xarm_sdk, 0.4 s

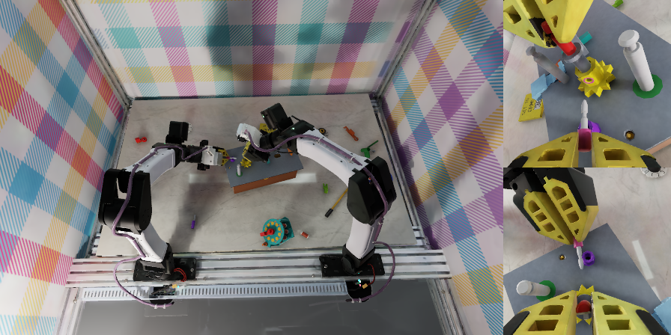R 342 32 175, 16 68 -71, 97 -23 0, 9. L 349 107 136, 15 -88 -45, -86 11 -50, 8. Camera -162 21 959, 49 -1 -87, -2 -100 -1
right.set_servo_cartesian([342.4, 32.3, 175.0, -179.9, -44.6, 76.4])
right.set_gripper_position(76)
left.set_servo_cartesian([348.6, 107.2, 136.5, -132.2, -47.8, -136.5])
left.set_gripper_position(64)

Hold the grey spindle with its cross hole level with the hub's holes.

right.set_gripper_position(0)
left.set_servo_cartesian([348.9, 96.3, 130.9, -130.7, -48.3, -139.8])
left.set_gripper_position(0)
